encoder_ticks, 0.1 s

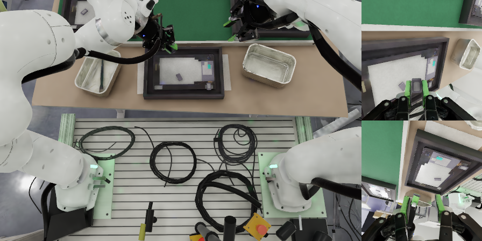R joints 17 -19 1 -140 43 126 65, 421 -155 189, 1 58 -81, -94 -27 -21, 39. L joints -21 -5 -13 -138 -53 140 3, 407 42 116, -3 -59 -81, 7 -81 58, 15. Camera -144 10 973, 31 0 -95, 0 -100 0
2245,1836,2056,451,2537,3487,2783,39,1809,1988,1900,483,1442,3637,2079,15

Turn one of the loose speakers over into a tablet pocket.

2273,1860,2021,437,2724,3486,2751,39,1811,1981,1947,469,1200,3562,2305,0
